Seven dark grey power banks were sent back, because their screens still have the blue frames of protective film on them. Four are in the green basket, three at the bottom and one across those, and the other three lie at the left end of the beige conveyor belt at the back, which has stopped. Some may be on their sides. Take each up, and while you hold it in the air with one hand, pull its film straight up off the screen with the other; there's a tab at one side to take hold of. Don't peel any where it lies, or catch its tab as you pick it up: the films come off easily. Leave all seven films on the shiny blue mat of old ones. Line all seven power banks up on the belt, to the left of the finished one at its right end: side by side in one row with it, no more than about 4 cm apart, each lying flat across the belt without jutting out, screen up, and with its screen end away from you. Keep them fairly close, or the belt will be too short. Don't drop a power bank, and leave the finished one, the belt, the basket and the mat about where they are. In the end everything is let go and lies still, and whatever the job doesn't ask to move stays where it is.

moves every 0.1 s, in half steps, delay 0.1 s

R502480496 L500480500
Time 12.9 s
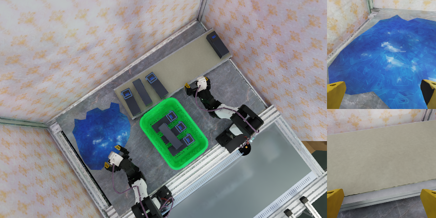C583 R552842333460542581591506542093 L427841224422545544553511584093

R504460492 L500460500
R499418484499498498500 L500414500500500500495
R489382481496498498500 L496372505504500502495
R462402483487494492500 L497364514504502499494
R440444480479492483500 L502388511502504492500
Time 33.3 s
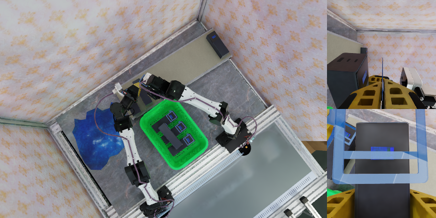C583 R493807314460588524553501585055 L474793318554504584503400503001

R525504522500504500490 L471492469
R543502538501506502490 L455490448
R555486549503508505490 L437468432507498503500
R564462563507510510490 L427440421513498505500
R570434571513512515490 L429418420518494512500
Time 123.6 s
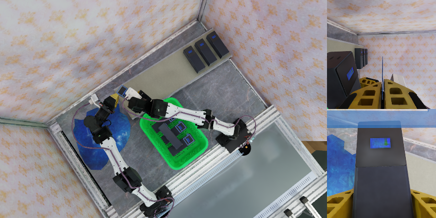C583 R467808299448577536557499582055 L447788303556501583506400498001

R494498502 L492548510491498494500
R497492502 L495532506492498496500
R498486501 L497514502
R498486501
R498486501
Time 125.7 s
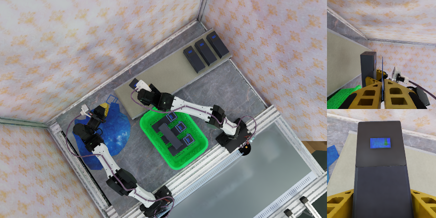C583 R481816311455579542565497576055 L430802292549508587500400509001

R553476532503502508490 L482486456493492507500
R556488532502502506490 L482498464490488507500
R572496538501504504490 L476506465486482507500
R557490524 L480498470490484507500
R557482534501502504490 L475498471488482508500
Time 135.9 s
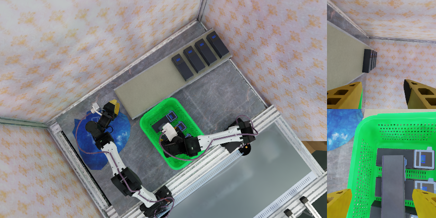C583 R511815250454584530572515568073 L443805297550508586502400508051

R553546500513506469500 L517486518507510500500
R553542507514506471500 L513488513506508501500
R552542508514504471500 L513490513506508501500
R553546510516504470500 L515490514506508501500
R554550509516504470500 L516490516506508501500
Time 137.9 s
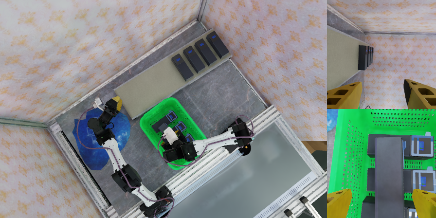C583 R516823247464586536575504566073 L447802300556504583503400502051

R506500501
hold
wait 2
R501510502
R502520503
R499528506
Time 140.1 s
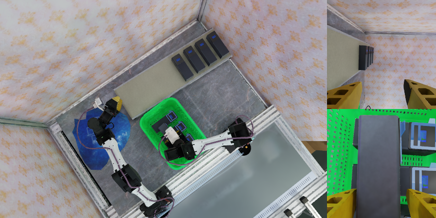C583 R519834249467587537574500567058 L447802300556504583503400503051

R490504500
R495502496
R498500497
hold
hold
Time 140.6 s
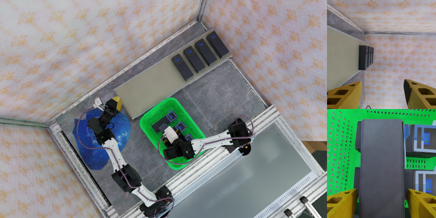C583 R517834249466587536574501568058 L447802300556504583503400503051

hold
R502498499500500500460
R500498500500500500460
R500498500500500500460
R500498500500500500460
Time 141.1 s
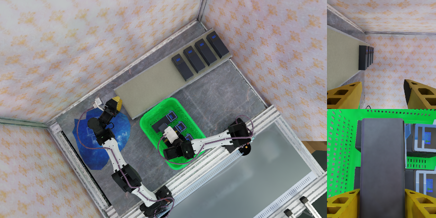C583 R517834249466587535574501568047 L447802300556504583503400503051

R500498500500500500460
R500480500
R500462500
R500432500
R499404498501498502490
R500378500502494503490
R496354505504492509490
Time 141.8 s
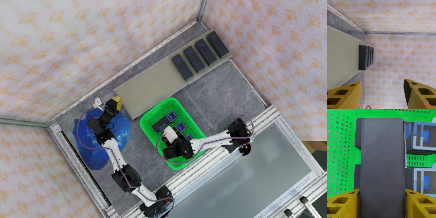C583 R519833248472590533573498568047 L447802300556504583503400503051

R482336510508490519490
R470354513509494528490
R471350515510492532490
R475346527510492529490
R480358528509494528490
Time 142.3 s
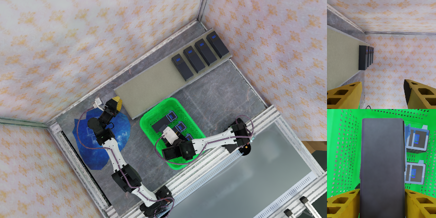C583 R520820247475592529569496573047 L447802300556504583503400503051

R475344538510494529490
R466364564511496531490
R465374587510498529490
R459390600511500531490
R458406606513500530490
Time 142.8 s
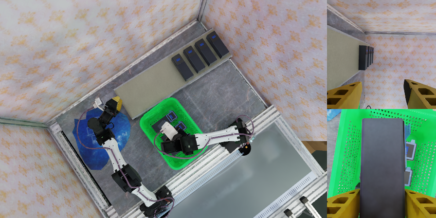C583 R518809254475593527566497575047 L447802300556504583503400503051

R454414599514500531490
R448418594512498533490
R443416570510498537490
R434412574511498541490
R429408580513498544490
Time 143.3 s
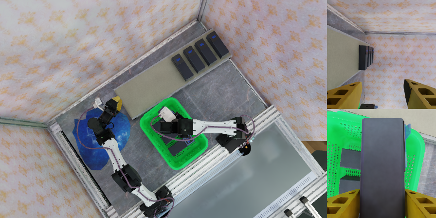C583 R517811272481594527567492573047 L447802300556504583503400503051

R424406591514498546490
R427404581515500548490
R429402587517500546490
R427400588517500546490
R423398596517498546490
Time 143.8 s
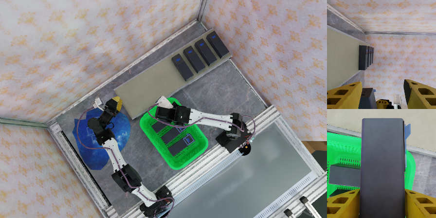C583 R514813285482595526568493573047 L447802300556504583503400503051

R426396577520500547490
R432392560521500546490
R433390565521498546490
R427390581521498546490
R431390569520500544490
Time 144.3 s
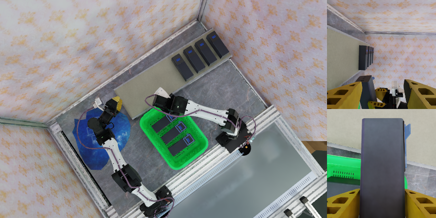C583 R510815296481595524568495573047 L447802300556504583503400503051

R434392588523504545490
R441388577525502544490
R436386584525500544490
R438382566523500545490
R435382575523500545490
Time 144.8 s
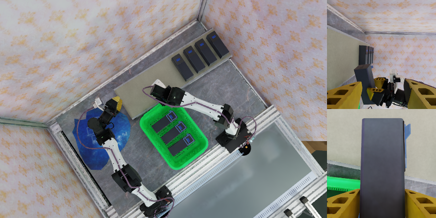C583 R507817307481595524569496572047 L447802300556504583503400503051

R439384580525500544490
R441382567524500542490
R447382560524502542490
R450380558525500541490
R449378556525500541490
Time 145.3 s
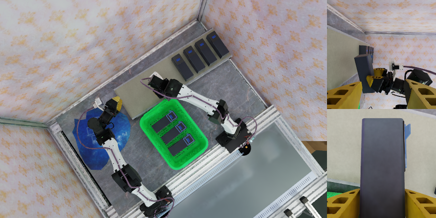C583 R503819317480595524570497571047 L447802300556504583503400503051

R449378556525500541490
R452378557525502541490
R456378552525502541490
R458376545524500539490
R459374543524500539490
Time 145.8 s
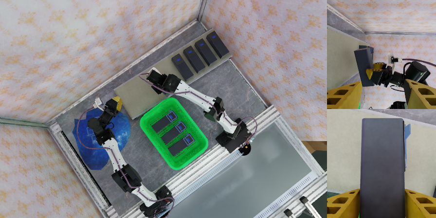C583 R501820323480595524570497571047 L447802300556504583503400503051

R457374539525500541490
R457374539525500541490
R460374537525500541490
R460374534525500541490
R463374530527500540490
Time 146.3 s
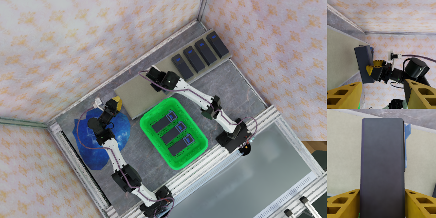C583 R500820326480595523570498571047 L447802300556504583503400503051

R463372527527500540490
R460372527528500541490
R460372527528502541490
R462376526525502541490
R464382525524502539490
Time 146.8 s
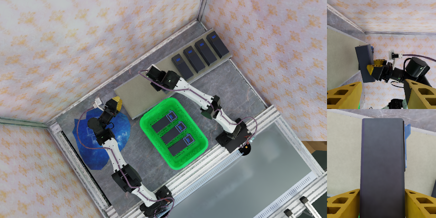C583 R499818327478595524570498572047 L447802300556504583503400503051

R470398520522502533490
R478420515518502526490
R488438511513502520490
R491450508510502515490
R490466507508502512490
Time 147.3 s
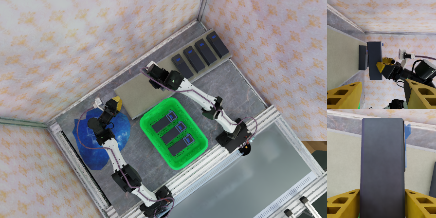C583 R496807329467589531570501571047 L447802300556504583503400503051

R490486507504500507490
R490498507
R492504506
R492504503
R494506502
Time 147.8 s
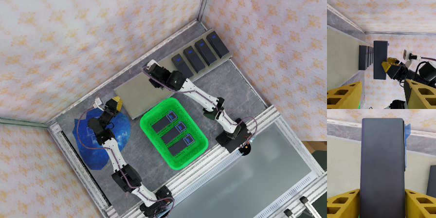C583 R496804329464587533570502571047 L447802300556504583503400503051

R494508502
R494508502
R496508501
R496512501
R497518499
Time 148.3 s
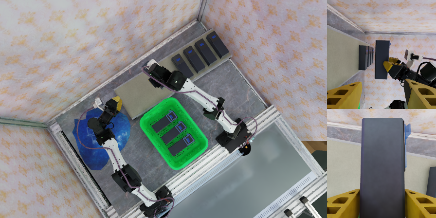C583 R496803330463586534570502571047 L447802300556504583503400503051

R497518499
R497534499498504497490
R499550498498506497490
R502578499498512497490
R512582497499518498490
R512540497502518503490
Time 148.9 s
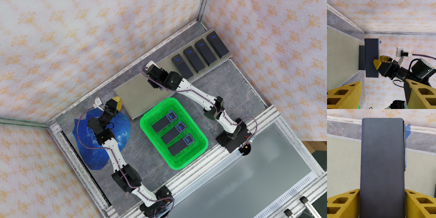C583 R495816330468589532572501570047 L447802300556504583503400503051

R505514497508518512490
R497496499511520517490
R496500498511518517490
R503496493508514509490
R509502492506512505490
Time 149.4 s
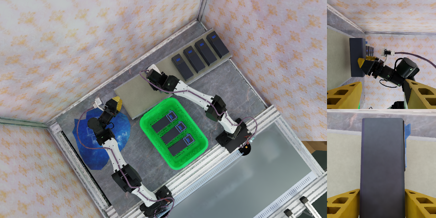C583 R495829330470589535578502563047 L447802300556504583503400503051

R513502491505512504490
R513504491505512504490
R515500490506512501490
R515488490506510501490
R512484492506508501490
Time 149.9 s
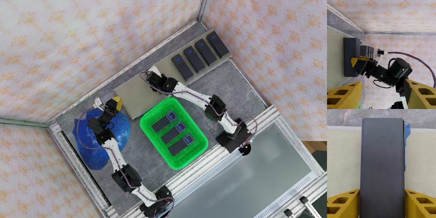C583 R495835330471588536581502559047 L447802300556504583503400503051

R514490493506506501490
R519496492504506499490
R519500489503504498490
R521502488502504496490
R522502490502504496490
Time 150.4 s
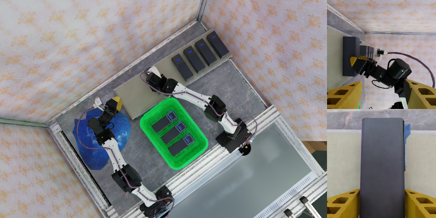C583 R494836330469587538581503558047 L447802300556504583503400503051

R522502490502504496490
R521502488501504494540
R519502489501504494540
R523508487500504493534
R545566470485502474500
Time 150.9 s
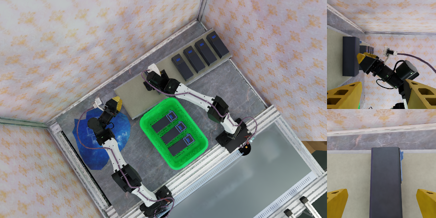C583 R490824334458578547581509558084 L447802300556504583503400503051

R555626460475500456500
R556646457472498451500
R553636461474498455500
R551614468476498461500
R545576474481500469500
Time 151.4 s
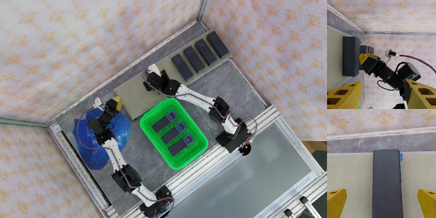C583 R491828332461580546582507557086 L447802300556504583503400503051

R533536480487500480500
R524512486492500488500
R516506492494500492500
R510502493497500495500
R505498497
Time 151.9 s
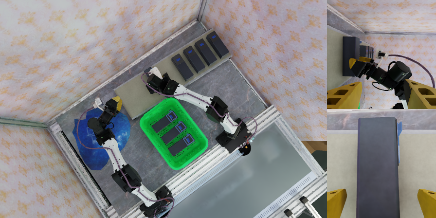C583 R496835330470586541583502556086 L447802300556504583503400503051

R500496500
R496494501
R496492501
R494492502
R494492502
R496492501
R496494501
R497494502
R497494502
R497494502
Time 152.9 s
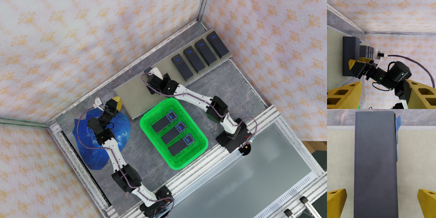C583 R496835329471587541583501556086 L447802300556504583503400503051

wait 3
R484498498502498503500
R471498496505498504500
R457500493506498505500
R451506492508498504500
R464510493506500501500
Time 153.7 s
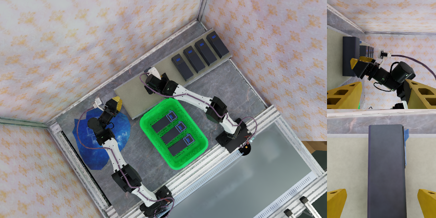C583 R492833328467585541582503558086 L447802300556504583503400503051

R477506499506502498500
R483498500
R479492495
R473488489
R468482485
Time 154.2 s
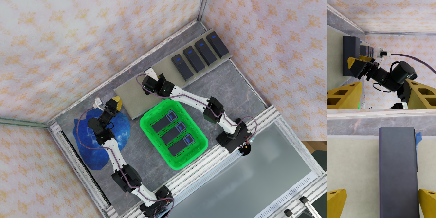C583 R489833328469585542582501557086 L447802300556504583503400503051

R459478479505498504500
R453472474504496507500
R447470468506494508500
R443472466505494511500
R442478464504494509500
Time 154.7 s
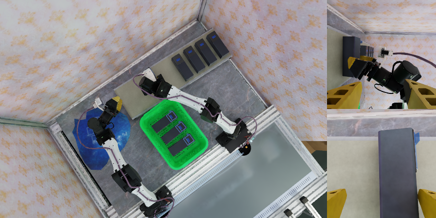C583 R487831326472586543583499556087 L447802300556504583503400503051

R443486466503496508500
R450494469502496506500
R465508470
R483520478497502492500
R487522485498504489500
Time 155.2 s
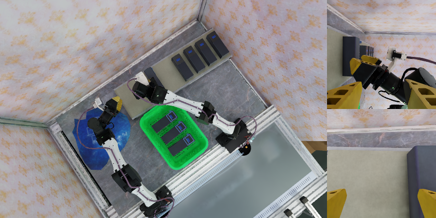C583 R475824320463582544581505559087 L447802300556504583503400503051

R509522489497504488500
R532522490494502485500
R547526502495502482493
R548514511495502486493
R541492518496502493500
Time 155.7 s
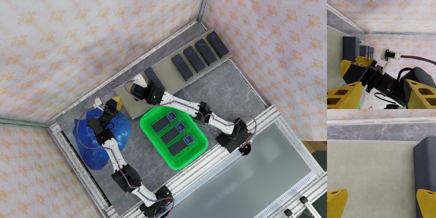C583 R475830318468585542581502559082 L447802300556504583503400503051

R535476520
R529466521
R528470520500500500500
R521472517
R524476518
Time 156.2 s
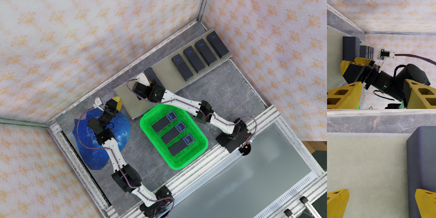C583 R479831320471587539582501557080 L447802300556504583503400503051

R527478518500498500500
R522474519
R522476519
R521478517
R521478517
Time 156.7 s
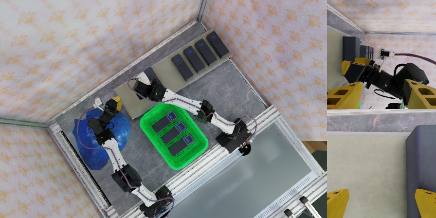C583 R480831320470588537581503558080 L447802300556504583503400503051

R521478517
R521478517
R518480516
R513484513
R504492502
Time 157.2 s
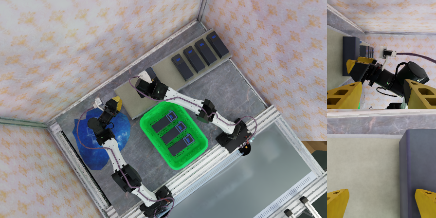C583 R482829322470588538582503558080 L447802300556504583503400503051

R498500494
R498502494
R499502496
hold
R499502496
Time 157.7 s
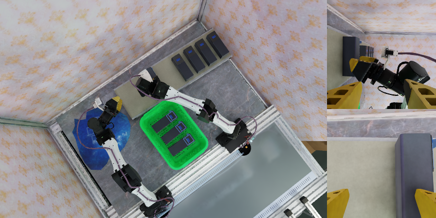C583 R483828323471587539582502557080 L447802300556504583503400503051

R499504496
R499504496
R499504496
R498502497
R498500497
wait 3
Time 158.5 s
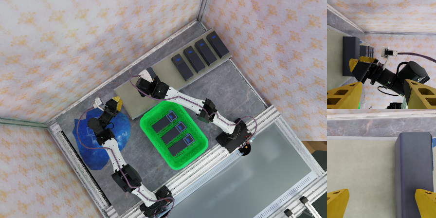C583 R483828323471587539582501557080 L447802300556504583503400503051

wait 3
R511498512
R525494522505500504500
R542492534506500505506
R549482547510500510506
R540476560513500515500
R533490562513500515500
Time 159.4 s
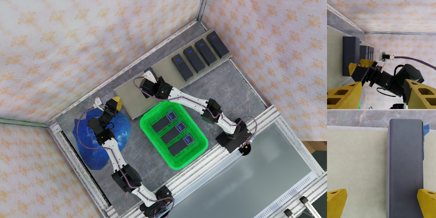C583 R492829325473588540582499558085 L447802300556504583503400503051

R509516542509498513500
R491536523508498512500
R483536514505498511500
R485530513504498509500
R476512507504498509500
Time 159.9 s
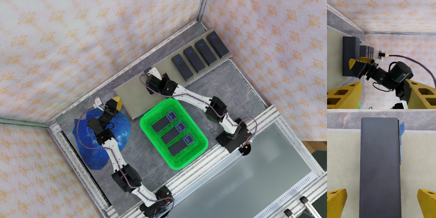C583 R495835329471586542582499557085 L447802300556504583503400503051

R471508500504498509500
R467510491502498506500
R461510485
R457506486
R458510488
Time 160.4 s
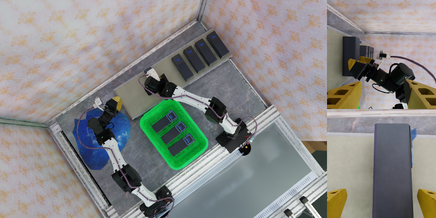C583 R491832327467584544581501559085 L447802300556504583503400503051

R463520484
R453516477
R446510471
R439504464496496508500
R434500460496496512500
